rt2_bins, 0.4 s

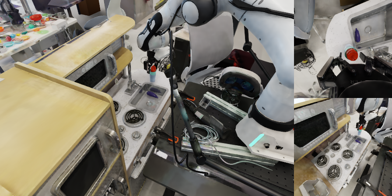R 617 -344 86, -1 0 -100, 27 96 0, 72. Camera 186 539 769, 34 -64 -69, -88 -47 0

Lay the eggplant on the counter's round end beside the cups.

0 128 128 131 128 128 128 48
